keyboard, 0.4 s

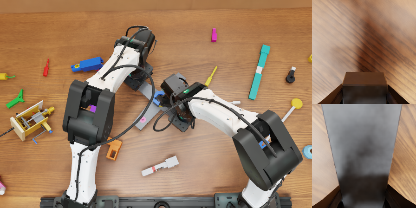R 98 882 259, 1 100 5, 65 -5 75, 41. L -62 873 396, 0 100 5, 66 -4 75, 41. Camera 913, 0 94 34, 100 0 0

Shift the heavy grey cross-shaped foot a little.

R> s1 x41 L> d1 f1 s1 x41
